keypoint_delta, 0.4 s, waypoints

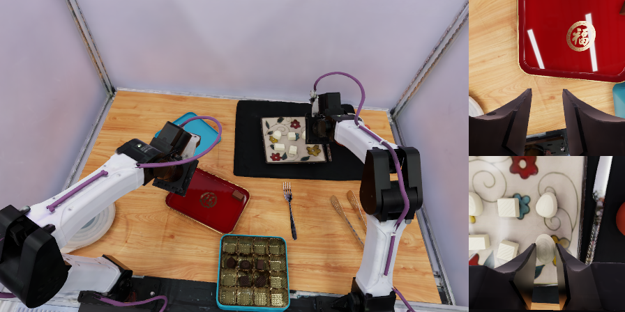R 289 789 613, -3 80 60, 100 0 5, 26. L -137 714 380, 14 91 40, 93 1 -36, 40. Camera 847, 2 83 56, 100 -3 0

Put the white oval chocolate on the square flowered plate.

R500522497490506492511506493 L625532543518503471507504498
